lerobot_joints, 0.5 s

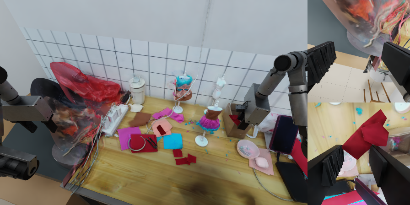R joints 143 -63 -77 -88 31 134 -52, 537 -390 144, 5 -1 -100, 93 -36 5, 40. L joints 38 83 -99 -111 -24 148 -33, 482 440 170, 8 0 -100, 1 -100 0, 72. Base. Camera 128 2 648, 73 0 -69, 0 -100 1
{"right_j1.pos": 143.4, "right_j2.pos": -63.5, "right_j3.pos": -77.3, "right_j4.pos": -87.6, "right_j5.pos": 31.3, "right_j6.pos": 134.5, "right_j7.pos": -52.0, "right_grip.pos": 56, "left_j1.pos": 38.2, "left_j2.pos": 83.0, "left_j3.pos": -98.6, "left_j4.pos": -111.2, "left_j5.pos": -23.8, "left_j6.pos": 148.1, "left_j7.pos": -32.7, "left_grip.pos": 100, "forward.pos": 0.0, "left.pos": 0.0, "turn_left.pos": 0.0}

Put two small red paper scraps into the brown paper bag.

{"right_j1.pos": 151.3, "right_j2.pos": -64.4, "right_j3.pos": -67.9, "right_j4.pos": -68.1, "right_j5.pos": 12.7, "right_j6.pos": 129.3, "right_j7.pos": -50.3, "right_grip.pos": 52, "left_j1.pos": 38.2, "left_j2.pos": 83.0, "left_j3.pos": -98.6, "left_j4.pos": -111.2, "left_j5.pos": -23.8, "left_j6.pos": 148.1, "left_j7.pos": -32.7, "left_grip.pos": 100, "forward.pos": 0.0, "left.pos": 0.0, "turn_left.pos": 0.0}
